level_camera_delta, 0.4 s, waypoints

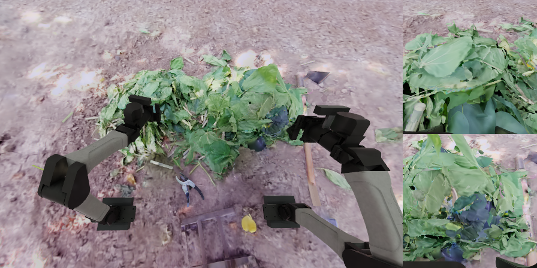R 418 568 211, 0 68 73, 100 0 0, 74. L -245 713 374, 19 48 86, 98 -1 -21, 74. Camera 838, 2 95 32, 100 -2 0

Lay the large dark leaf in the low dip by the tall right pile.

R500500500500500500500 L498501509500499501496
